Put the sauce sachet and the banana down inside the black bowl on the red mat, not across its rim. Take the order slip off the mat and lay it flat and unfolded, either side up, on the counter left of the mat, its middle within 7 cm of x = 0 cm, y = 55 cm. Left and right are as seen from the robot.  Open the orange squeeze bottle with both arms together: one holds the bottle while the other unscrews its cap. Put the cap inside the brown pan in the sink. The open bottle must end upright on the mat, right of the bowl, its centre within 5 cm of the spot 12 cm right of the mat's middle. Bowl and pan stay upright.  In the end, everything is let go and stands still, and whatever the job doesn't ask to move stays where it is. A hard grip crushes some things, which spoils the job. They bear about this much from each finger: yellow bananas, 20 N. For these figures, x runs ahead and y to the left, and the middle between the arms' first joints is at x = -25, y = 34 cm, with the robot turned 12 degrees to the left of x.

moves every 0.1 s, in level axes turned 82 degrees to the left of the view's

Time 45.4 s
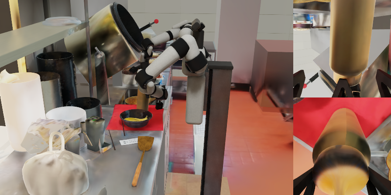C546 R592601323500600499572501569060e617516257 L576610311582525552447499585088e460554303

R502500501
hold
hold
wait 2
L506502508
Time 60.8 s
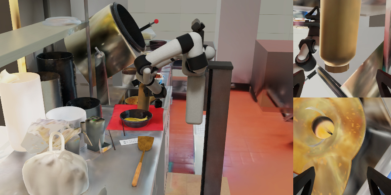C546 R667641341538585536563447557065e623549258 L571606312582526552446500584089e465539305

done
